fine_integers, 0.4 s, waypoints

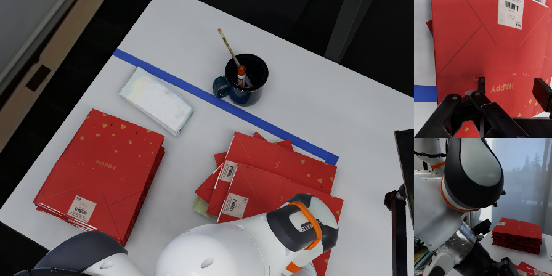R 370 -289 98, 62 8 -78, 79 -11 61, 60. Camera 50 -183 1251, 40 5 -91, 12 -99 0
37012,-28927,9849,19468,18012,7564,6023

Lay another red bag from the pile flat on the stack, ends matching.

29305,-26030,9232,18167,18110,9645,5963
